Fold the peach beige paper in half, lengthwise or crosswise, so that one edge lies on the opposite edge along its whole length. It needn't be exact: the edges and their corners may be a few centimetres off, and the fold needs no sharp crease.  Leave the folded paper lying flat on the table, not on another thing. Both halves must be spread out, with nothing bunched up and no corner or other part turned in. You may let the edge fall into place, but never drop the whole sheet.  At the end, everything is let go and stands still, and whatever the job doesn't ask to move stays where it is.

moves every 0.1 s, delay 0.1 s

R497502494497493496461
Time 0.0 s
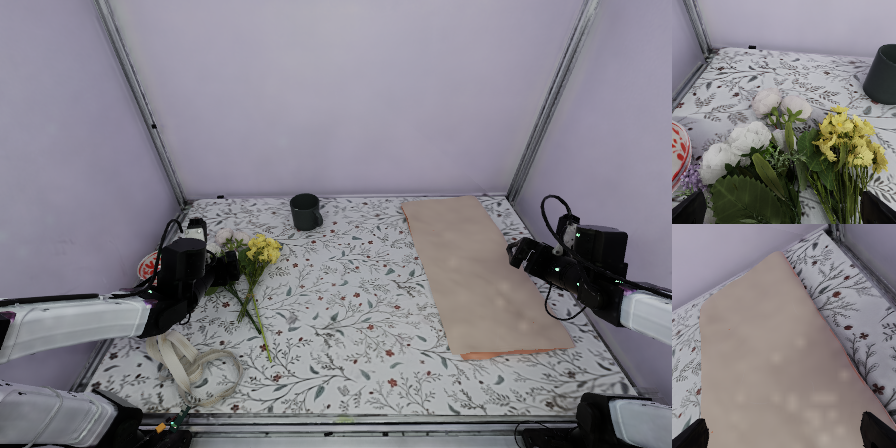C540 R607635377500556583591534477094 L424637383491540591599499511094

R495504487495485491461
R490506478491474485474
R488504472490466480500
R484505469489459478500
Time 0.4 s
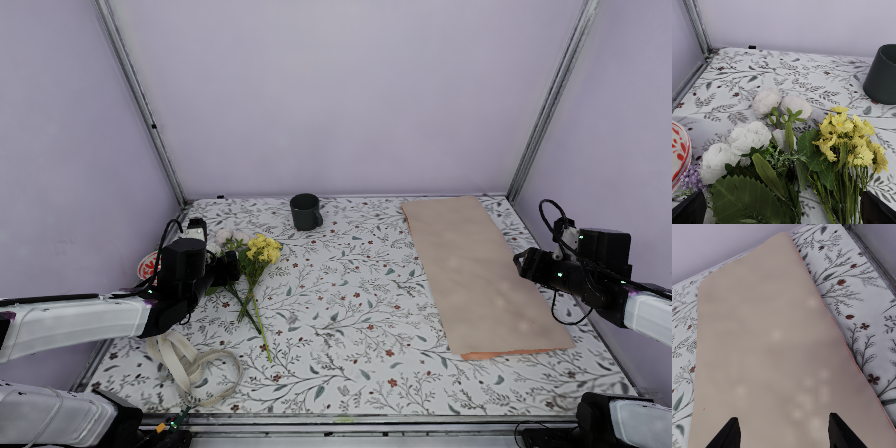C540 R606637373495561579595526486055 L424637383491540591599499511094

R481503469488455477500
R480503468488453476500
R480505466488453476500
R481510464487453477500
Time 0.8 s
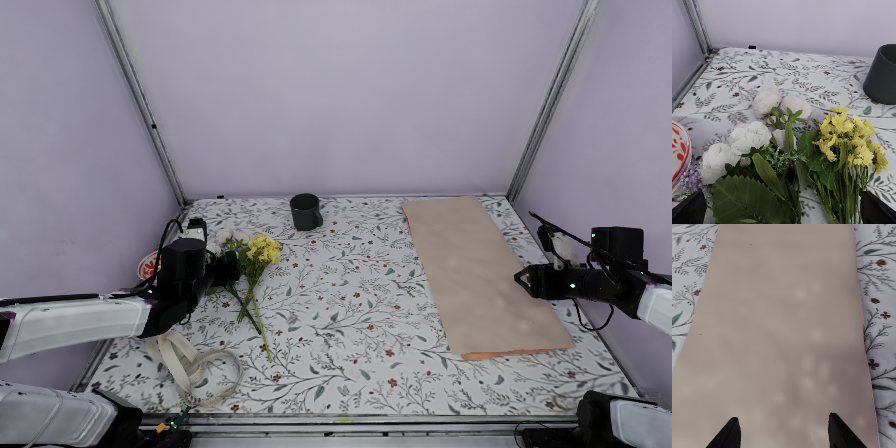C540 R603639366483573566598505520055 L424637383491540591599499511094

R483513463486453477500
R484514464486454477500
R484514465486453477500
R486515466486454477500
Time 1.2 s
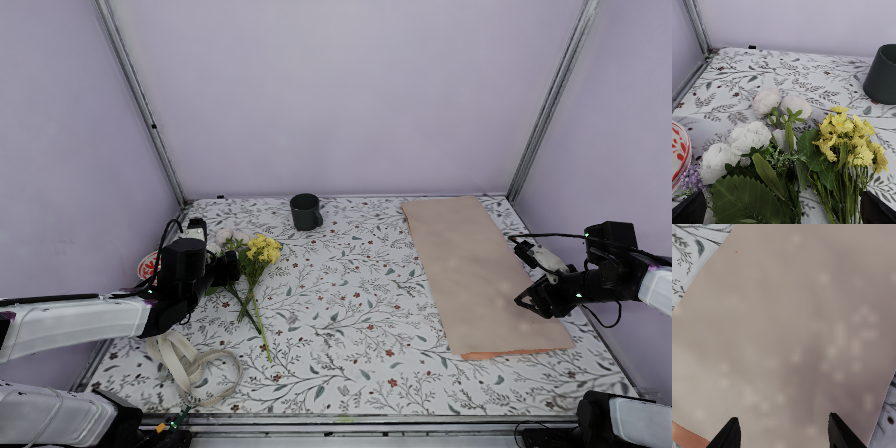C540 R600643357477586546581491558055 L424637383491540591599499511094

R489517467486454476500
R494519469486456475500
R496520471487456475500
R499522475487457475500
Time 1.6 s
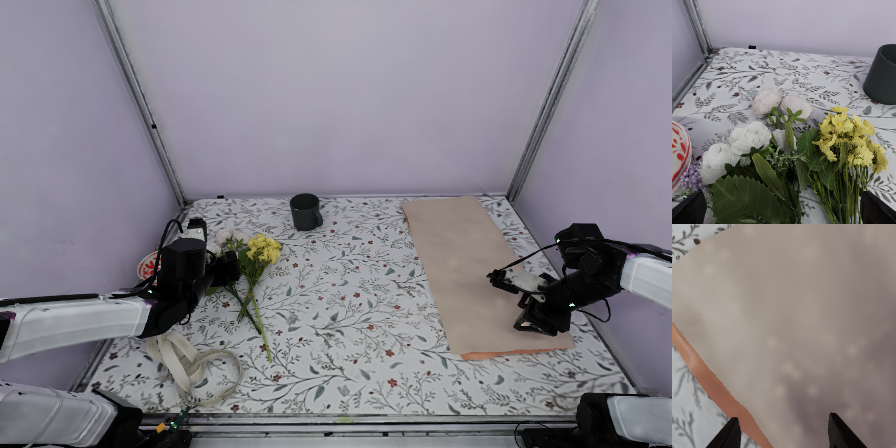C540 R594650349481595524546488588055 L424637383491540591599499511094

R501523479487458475500
R503520486489463478500
R505516490490469481500
R506507495494480487500
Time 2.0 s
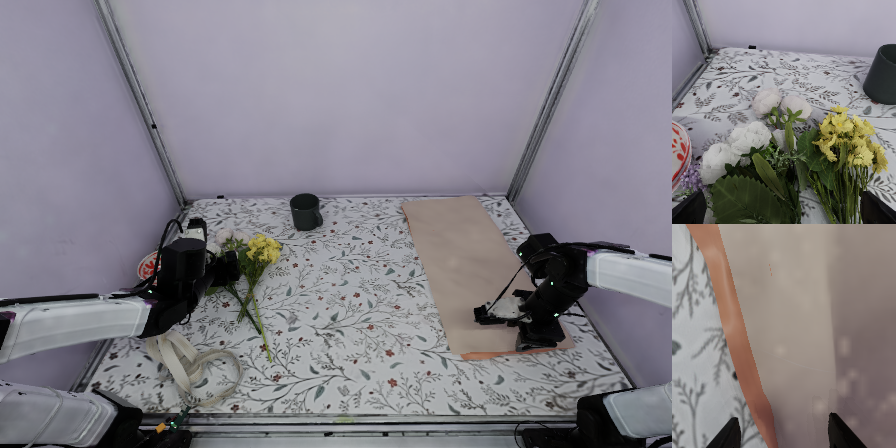C540 R592658343496600506506494600055 L424637383491540591599499511094

R506500498497488492500
R504495500499493496500
R503494501500496497500
R502494501499497498500
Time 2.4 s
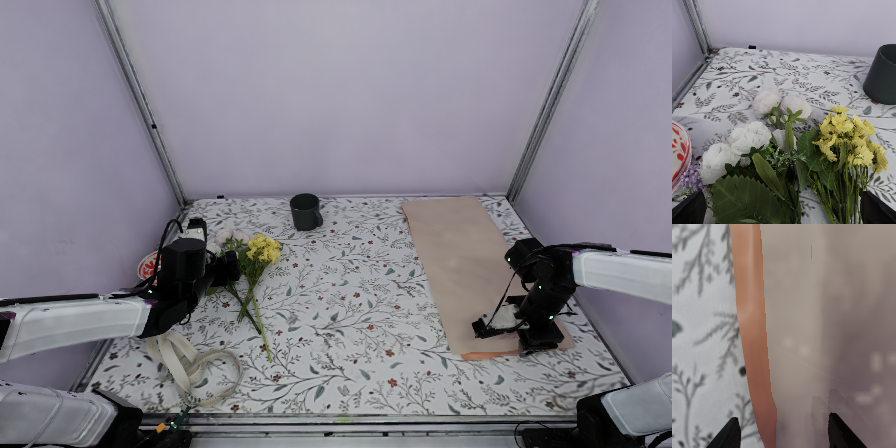C540 R592661343504600503494497600055 L424637383491540591599499511094

R501494500
R500494500
R500494500
R500494500
R500494500
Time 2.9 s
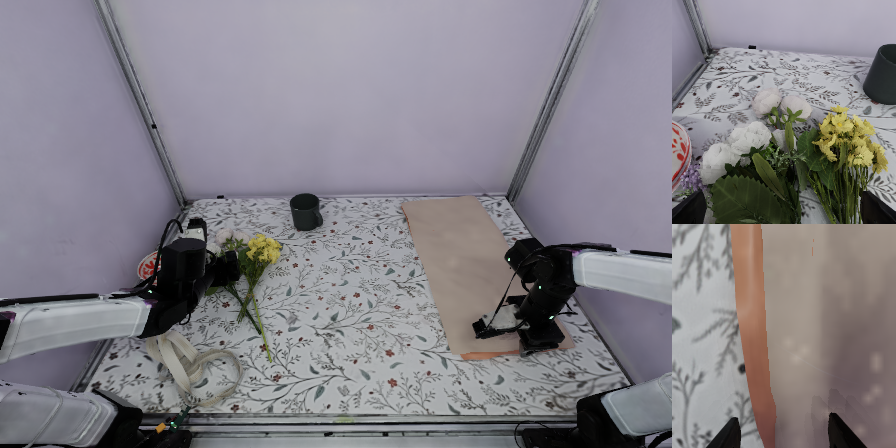C540 R593661343504600504493497600055 L424637383491540591599499511094

R500495500
R500497498
R501499497
R501500498
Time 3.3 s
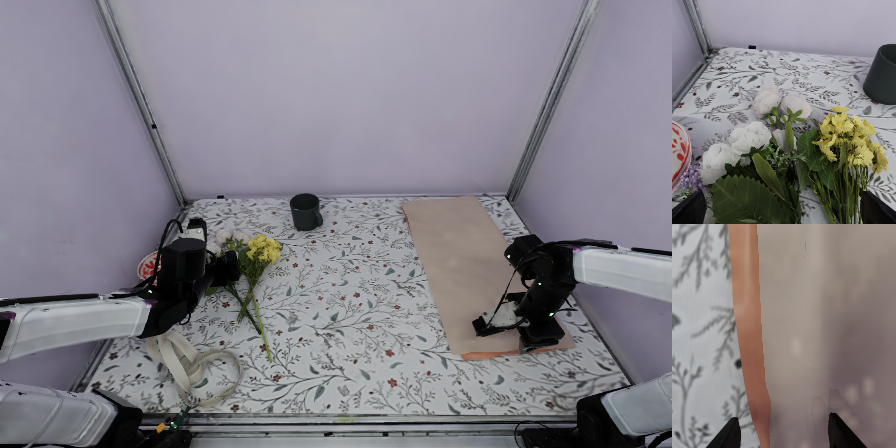C540 R592659343505600504492497600055 L424637383491540591599499511094

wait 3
R500502498
R500505496
R500507494
R501509492
R501511489
R501513490
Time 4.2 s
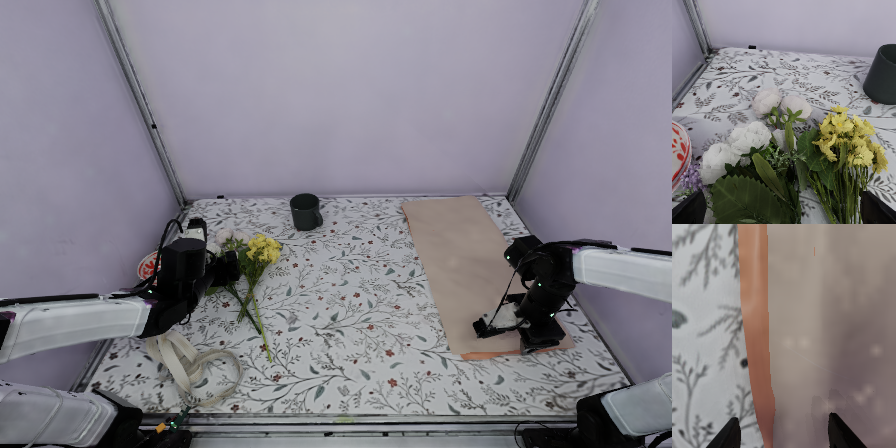C540 R593660342505600502491498600055 L424637383491540591599499511094

R501514494
R500514497
R500515498
R500516498
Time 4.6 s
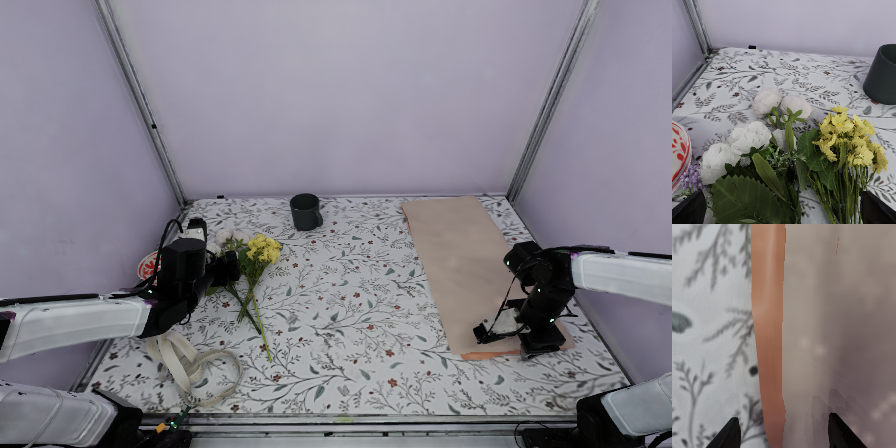C540 R593662341505600502491499600055 L424637383491540591599499511094

R500517497
R500517497
R500517496
R500517497
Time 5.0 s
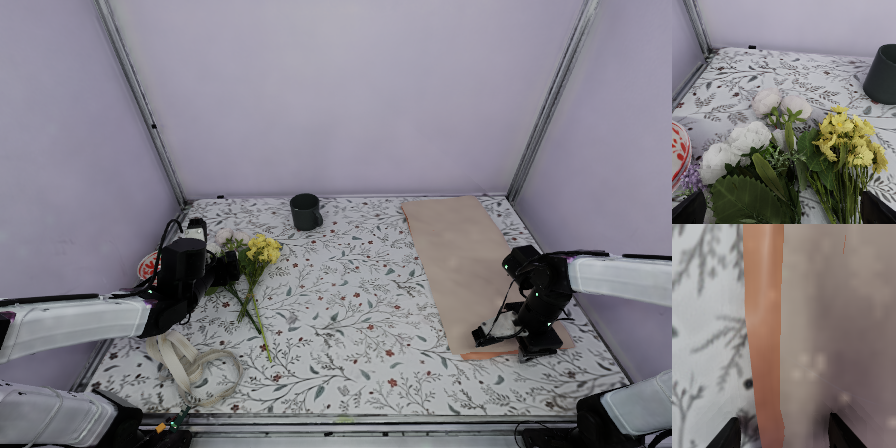C540 R593665341505600502491498600055 L424637383491540591599499511094

R500518497
R500500500500500500500
hold
hold
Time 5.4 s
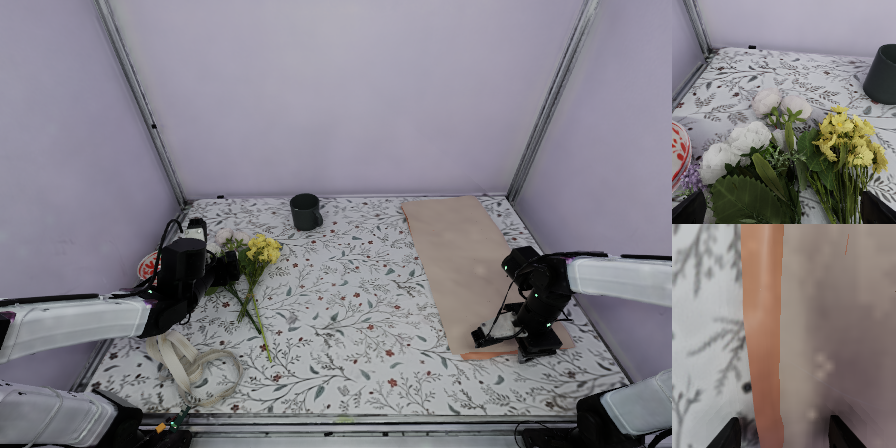C540 R593665341505600502491498600054 L424637383491540591599499511094

hold
R500498500500500500495
R500495500500500500495
R500496500500500500460
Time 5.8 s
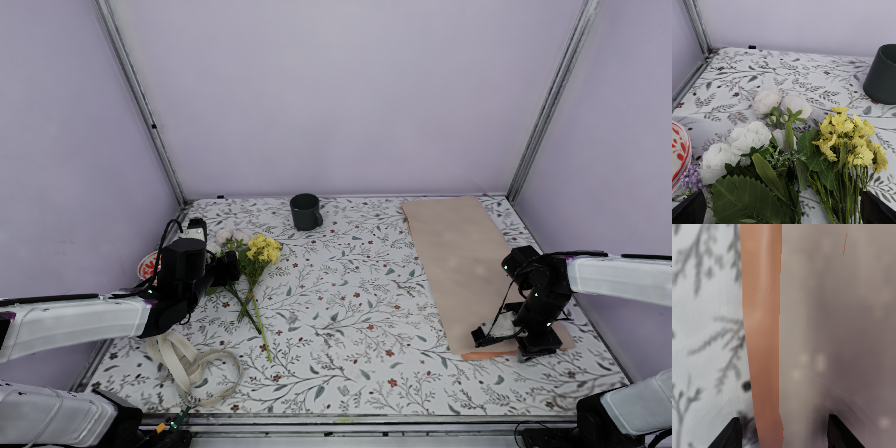C540 R593665341505600502491498600051 L424637383491540591599499511094

R500496500500500500460
R500497499500500500470
R500498500501500500494
R500498500
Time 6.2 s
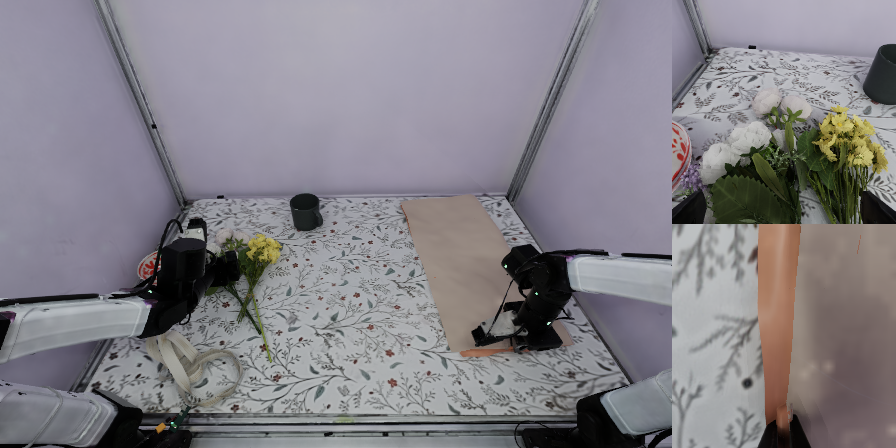C540 R593664341505600502491498600009 L424637383491540591599499511094

R500498500
hold
R500485500
R500473500
R499454500505500501500
R500443499508500501500
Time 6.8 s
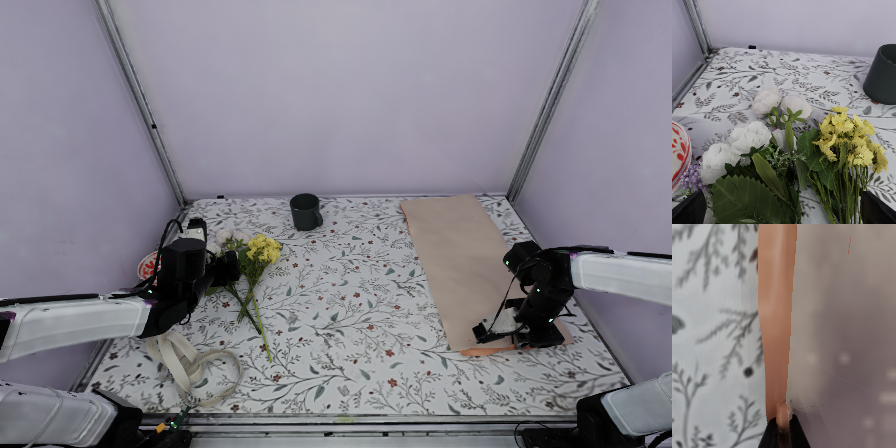C540 R593660342505600504491497599008 L424637383491540591599499511094

R501440494509500501500
R502442491508500500500
R502464489503500499500
R502483489
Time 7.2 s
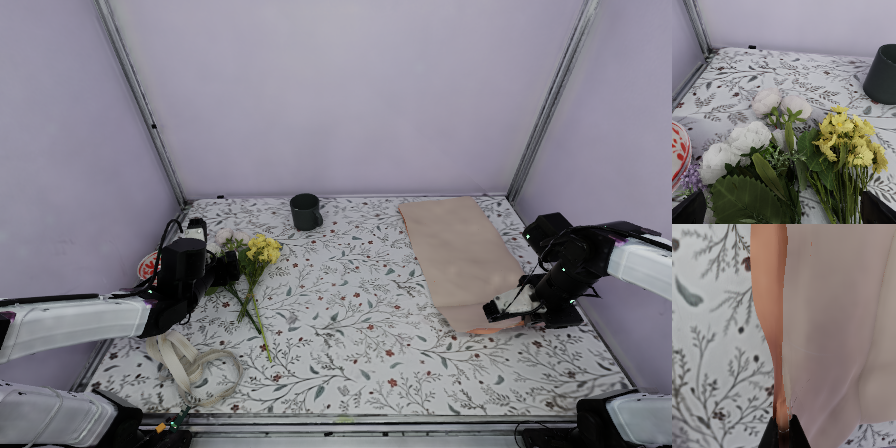C540 R592641344503598517490483598008 L424637383491540591599499511093

R502498491497501499500
R501502494497501499500
R500501497
hold
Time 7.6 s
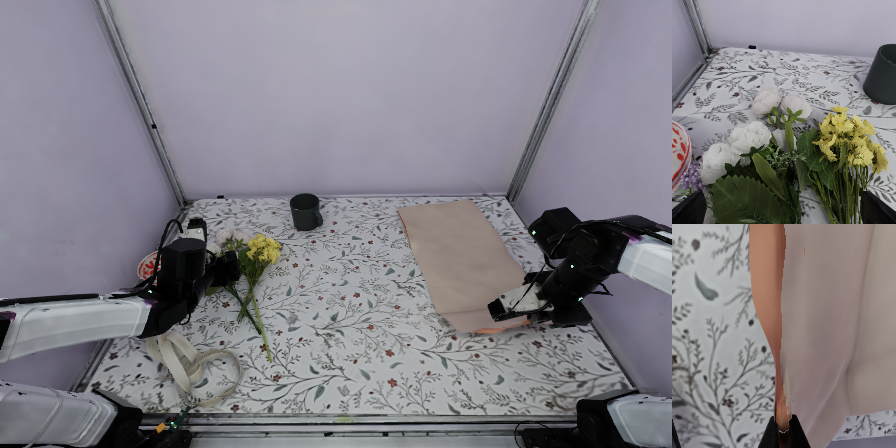C540 R592639341503599516489484598008 L424637383491540591599499511093

hold
hold
hold
hold
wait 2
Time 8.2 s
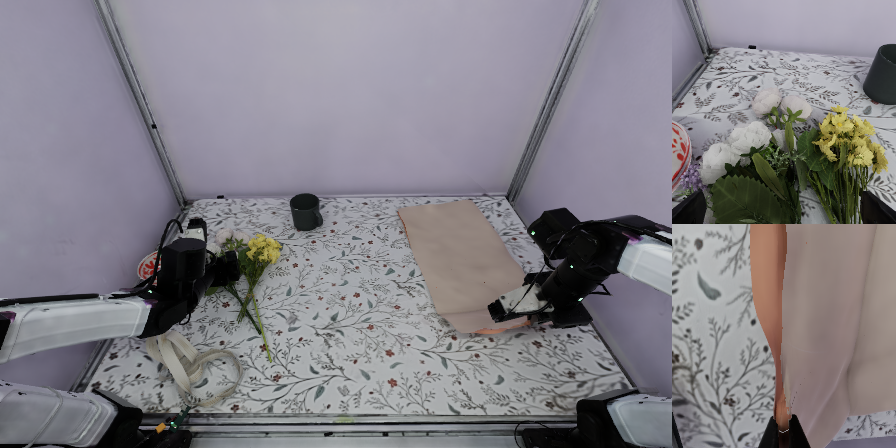C540 R592639341504599516489485598008 L424637383491540591599499511093

R500483501504501501500
R500466502508501501500
R500444504513501501500
R500431504516500501500
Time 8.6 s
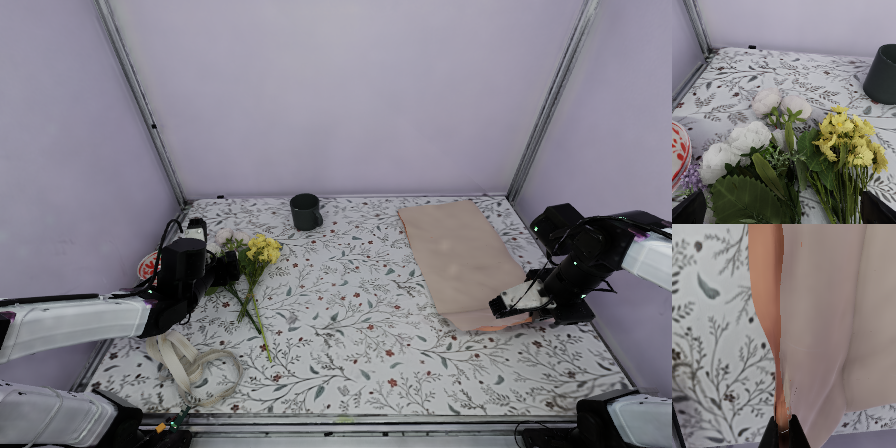C540 R592634342503598519490481598008 L424637383491540591599499511093

R501428503516500501500
R501430503514500501500
R501434509512501500500
R500437516511501500500
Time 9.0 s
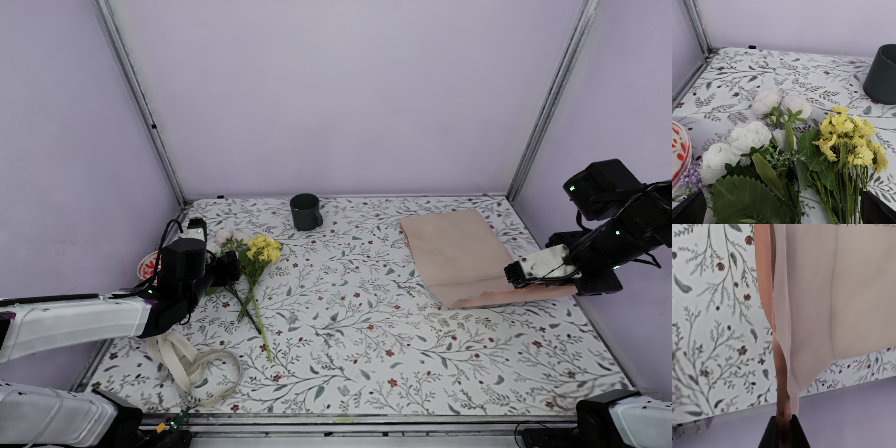C540 R591610345501592538491462592008 L424637383491540591599499511093

R500455528510501500500
R499474537507500499500
R499488542507500499500
R499490548508500500500
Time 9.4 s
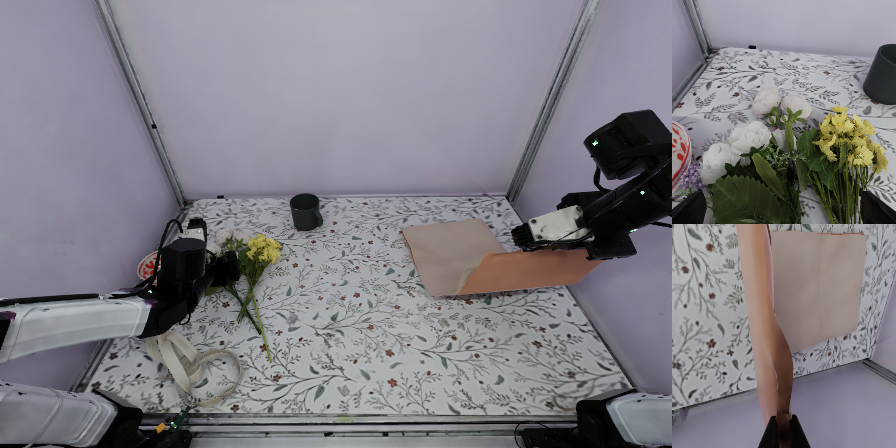C540 R590596351500589546491454588008 L424637383491540591599499511093

R499489555511500500500
R499487558512500501500
R499488545511499501500
R499491546510499501500
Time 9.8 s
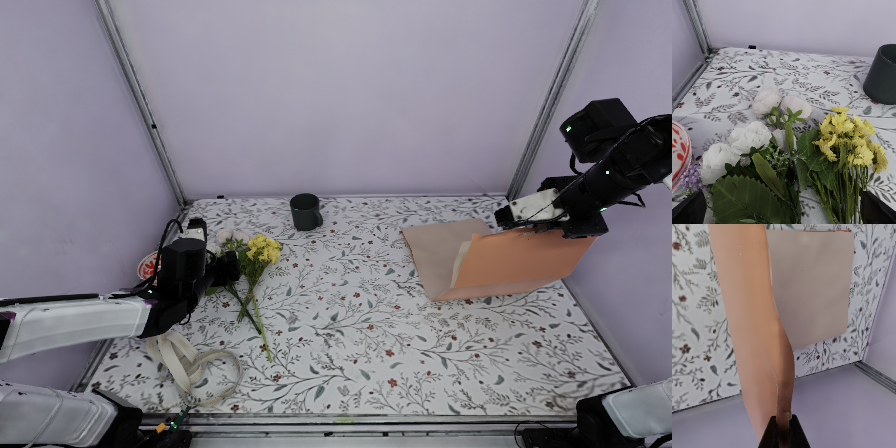C540 R589596364501588547491453588008 L424637383491540591599499511093

R500494547509499500500
R499494555508499500500
R500495547507499500500
R500498546507499500500
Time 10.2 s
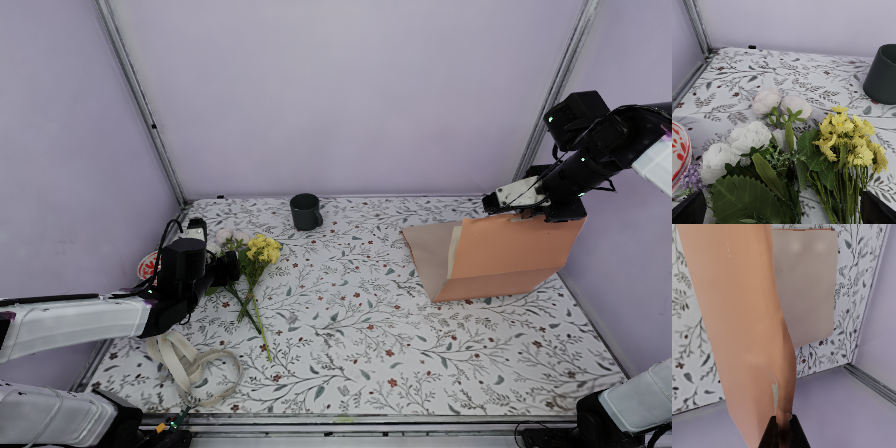C540 R588597375501587549491452587008 L424637383491540591599499511093

R501499545507499501500
R500501552508499501500
R501500544507499501500
R500504544507499501500
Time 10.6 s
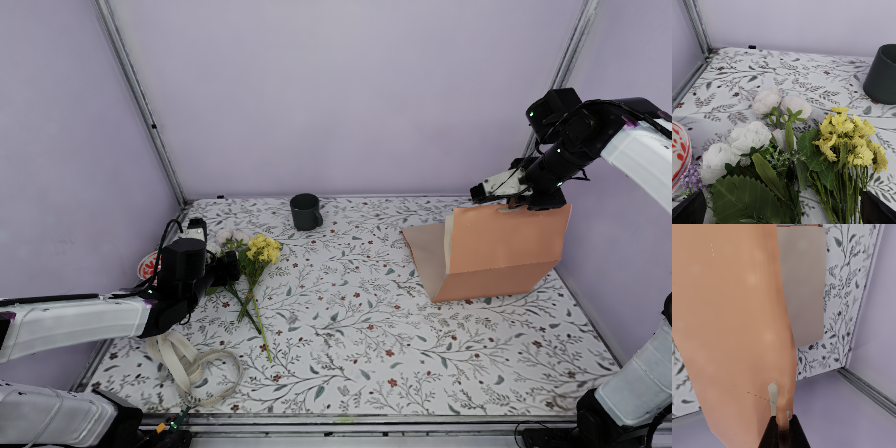C540 R587600386502587548491452587008 L424637383491540591599499511093

R499504544507499501500
R499506551508499502500
R500505542507499502500
R501509541506499502500
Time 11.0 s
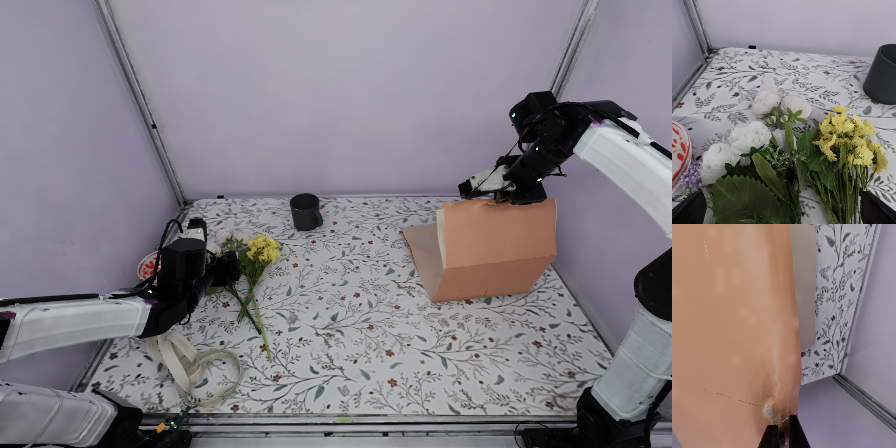C540 R586605396502588548491452587008 L424637383491540591599499511093

R500509541507499502500
R499511548508499502500
R500509540507499502500
R501513540506499502500
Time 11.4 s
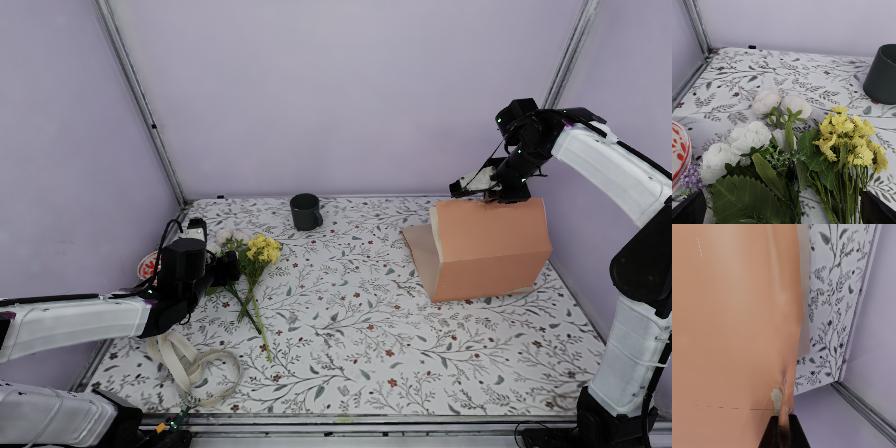C540 R585612405503588548491453588008 L424637383491540591599499511093

R501513540506498502500
R500516545506498502500
R501512537506498502500
R501517535505499502500
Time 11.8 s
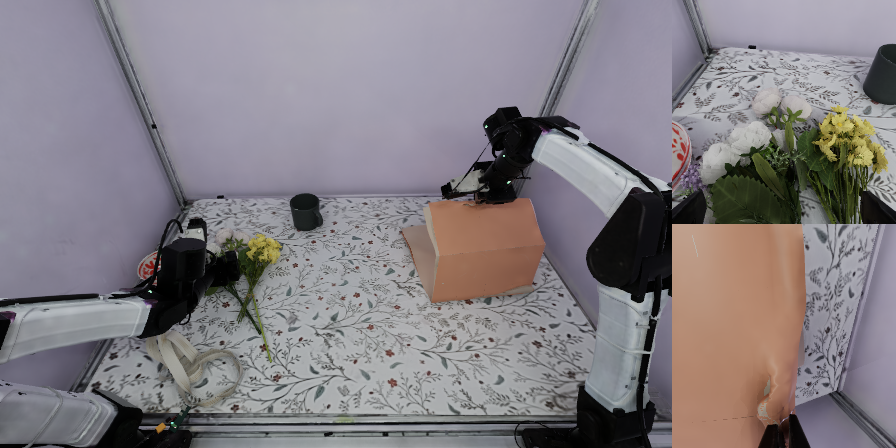C540 R584619414503588547491454588008 L424637383491540591599499511093

R501518534504499502500
R501521540504499502500
R501517534504499502500
R502522531503499502500
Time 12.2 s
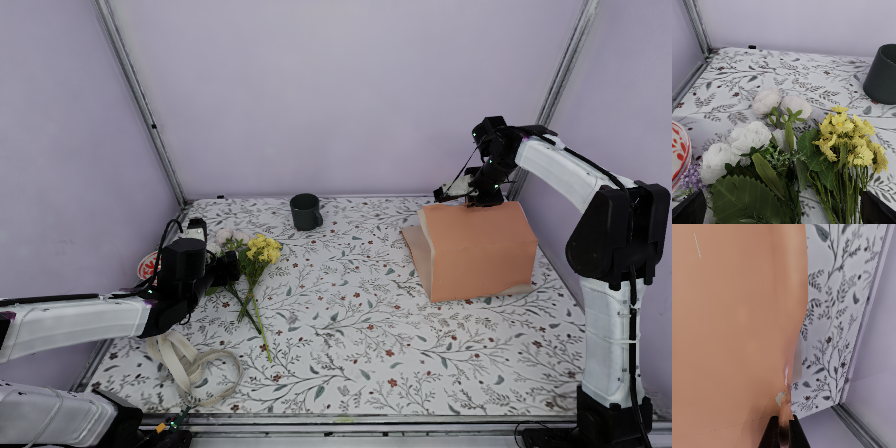C540 R583628421503589545491455589008 L424637383491540591599499511093

R503522528503498502500
R502525534504498502500
R503520529504499502500
R503525526503499502500
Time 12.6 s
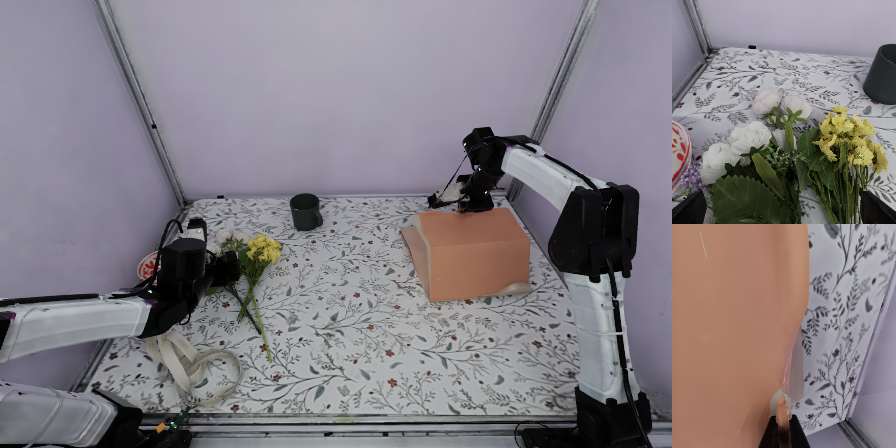C540 R583637427504590543491458590008 L424637383491540591599499511093

R503523524504499503500
R503522525504499503500
R503522525504499503500
R503514521504499502500
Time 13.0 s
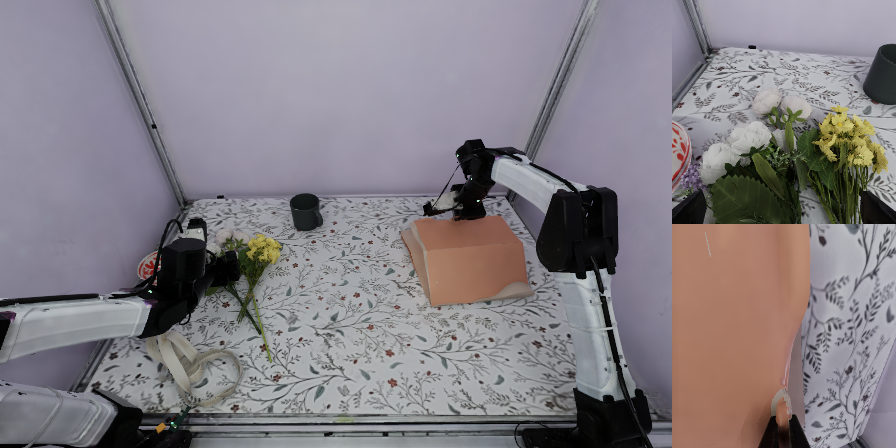C540 R583647431504592540491460591008 L424637383491540591599499511093

R503509518505499502500
R503505516505499502500
R503504517505499503500
R504507515504499502500
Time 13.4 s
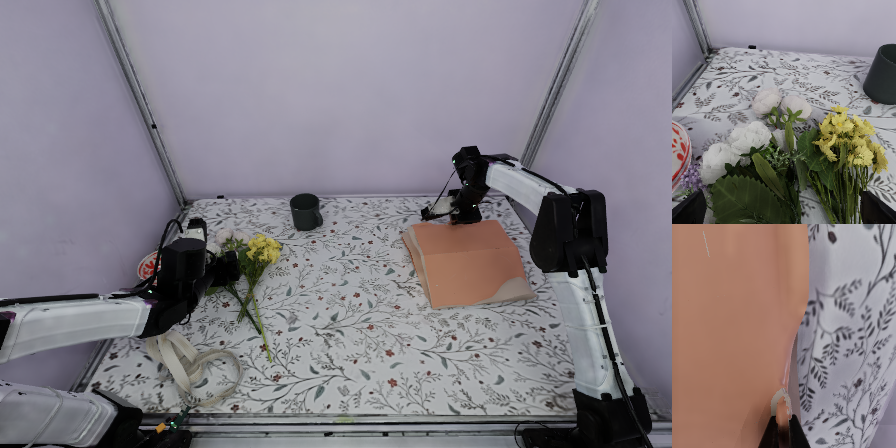C540 R582652433504592539491461592008 L424637383491540591599499511093

R504508515504499502500
R504506514504499502500
R504505514505499502500
R504506514504499502500
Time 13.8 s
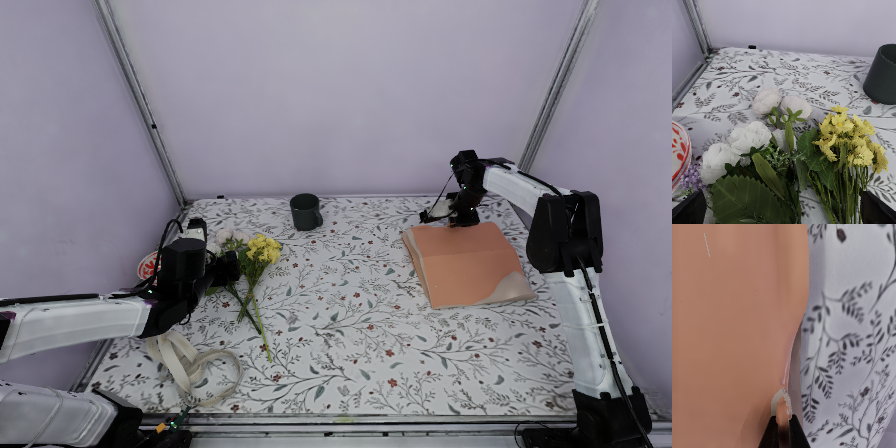C540 R582655434504592539491462592008 L424637383491540591599499511093

R504504513504499502500
R504503511504499502500
R504499511504499502500
R504496511505499502500
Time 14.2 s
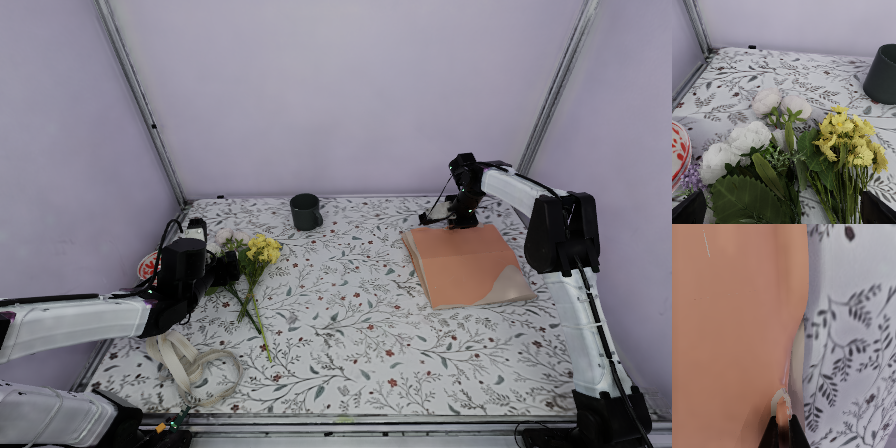C540 R582657434504592538491462592008 L424637383491540591599499511093

R504497510504499502500
R504497510504499502500
R505497510504499502500
R505496510504499502500
R504497510504499502500
R504496510504499502500
R504497510504499502500
R504497510504499502500
R504496510504499502500
R504496510504499502500
R504496510504499502500
R505497510504499502500
R504497510504499502500
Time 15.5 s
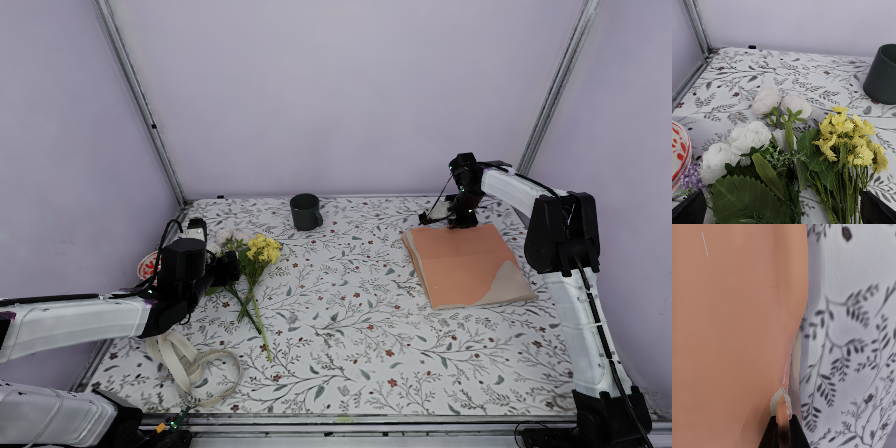C540 R582657434504592539491462592008 L424637383491540591599499511093

R504497510504499502500
R503497509504499502500
R503497508504499502500
R503497508503499502500
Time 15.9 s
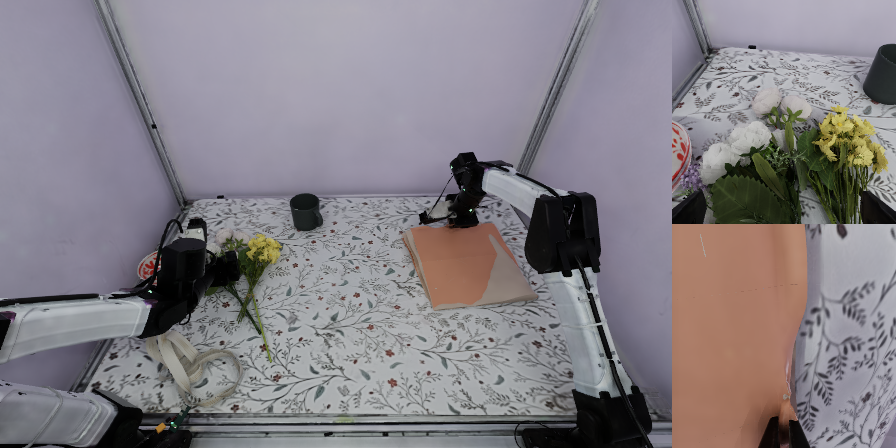C540 R583657435504592539491461592008 L424637383491540591599499511093

R503498507503499502500
R503498506503499502500
R503498506502499501500
R503498506502499501500
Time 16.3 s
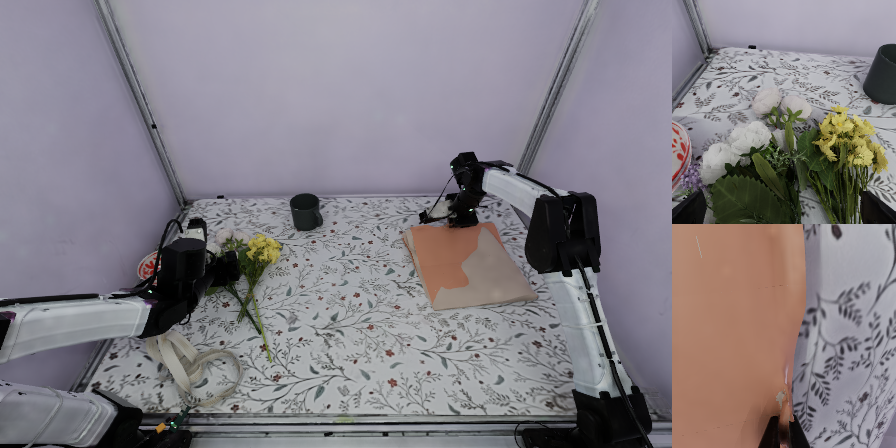C540 R583657435503592540491460591008 L424637383491540591599499511093

R503498506
R503499505
R503500504
R503500503
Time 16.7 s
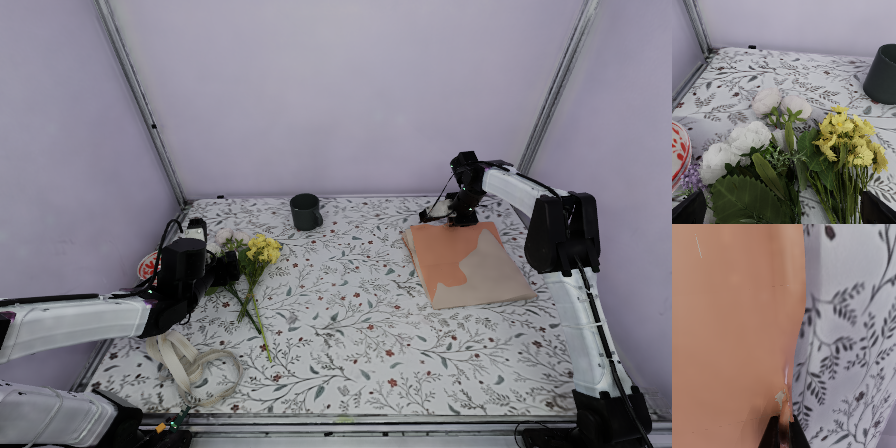C540 R582656436503591541491460591008 L424637383491540591599499511093

R503500503
R503500503502499501520
R503500503502499501520
R503500503502499501515
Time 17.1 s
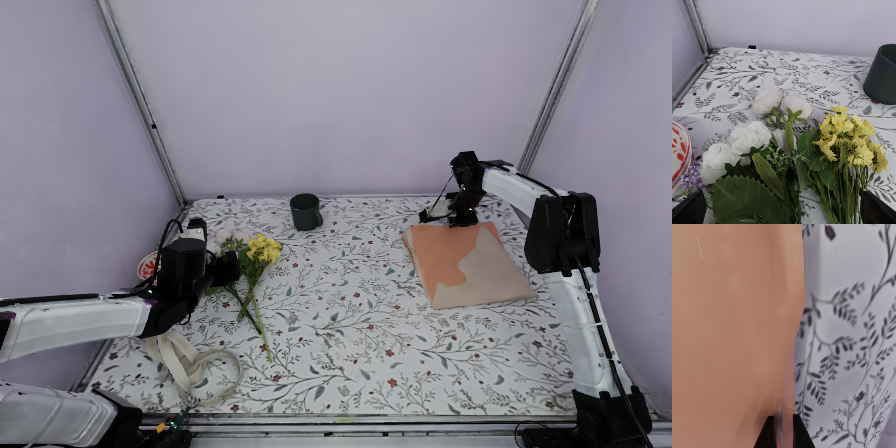C540 R582656436503591541491460591019 L424637383491540591599499511093

R503500503
R504501502
R503500502
R503493499501499501519
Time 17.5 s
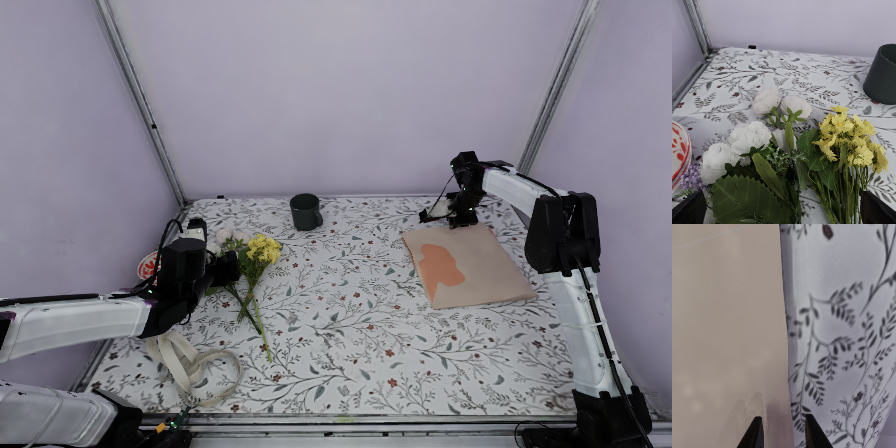C540 R583657436503591541491459591027 L424637383491540591599499511093

R503485496501499501519
R503466483501499501522
R504449470501499501510
R505435455501499501507
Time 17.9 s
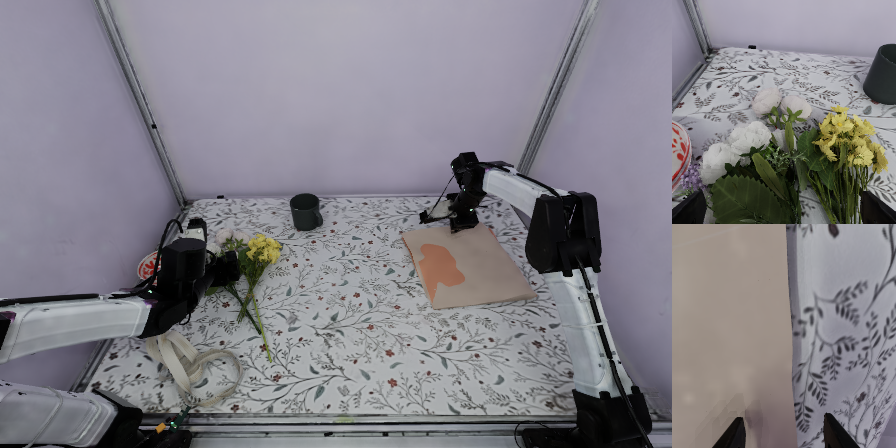C540 R583656435503592540490460591052 L424637383491540591599499511093

R505426451503499502500
R504444464503499502500
R502469477
R501493489
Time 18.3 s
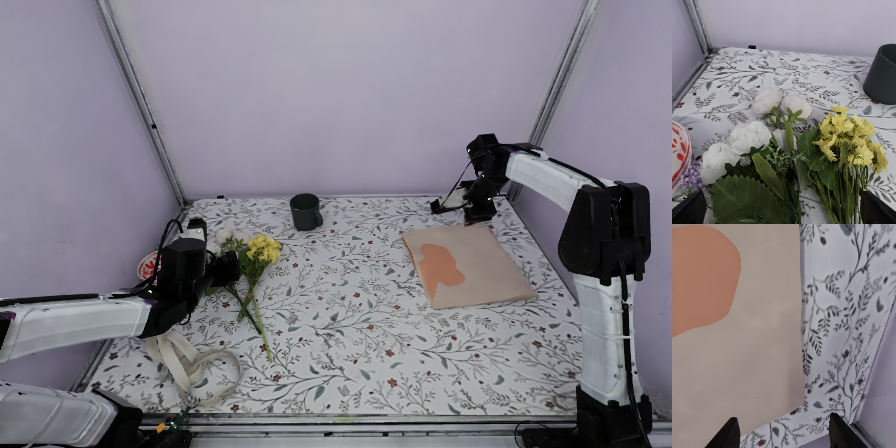C540 R584637424502590544491456589056 L424637383491540591599499511093

R501507491496500500500
R501506492497500500500
R501505493
R501504493
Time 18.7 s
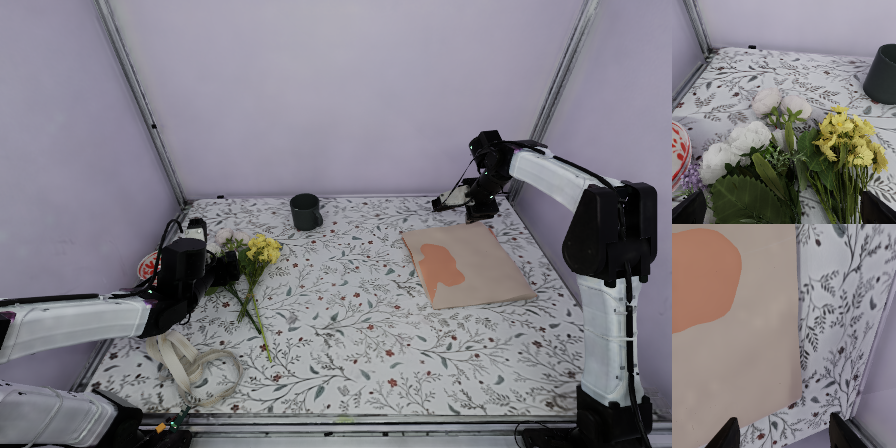C540 R584636423502590544491456590056 L424637383491540591599499511093

R501502495
R501501495
R501501495
R501501495
R501500495
R501500496
R501500496
R501500496
R501500496
R501500496
R501500496
R501500496
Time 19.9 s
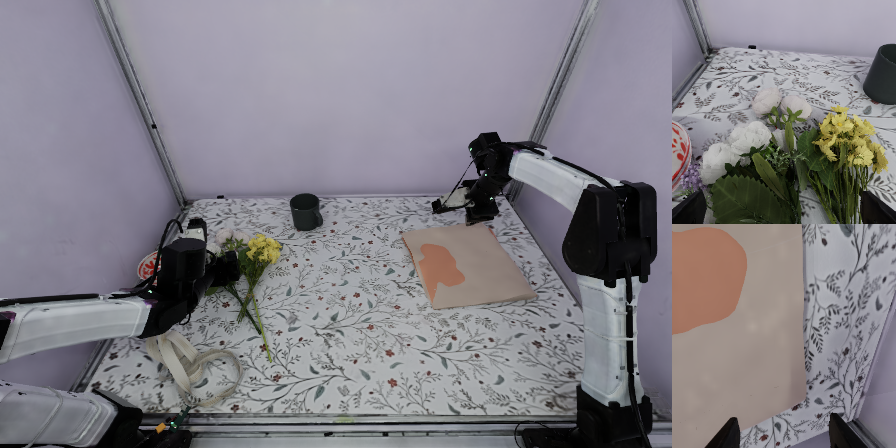C540 R584637422502590543491457590056 L424637383491540591599499511093

R501499497
R500497498
R500495499
R500495499
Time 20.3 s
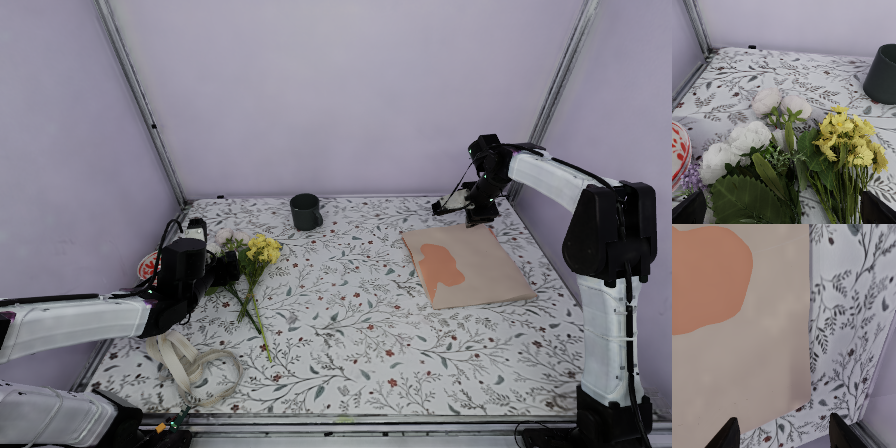C540 R585638421502591542491459591056 L424637383491540591599499511093

R500495499
R500495499
R500495499
R500495499
R500495499
R500495499
R501496500
R501497500
hold
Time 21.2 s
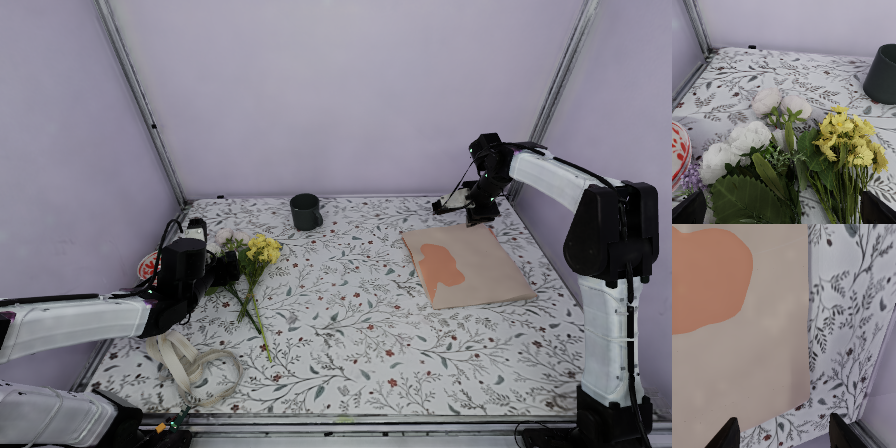C540 R584637421502591542491458590056 L424637383491540591599499511093

hold
hold
hold
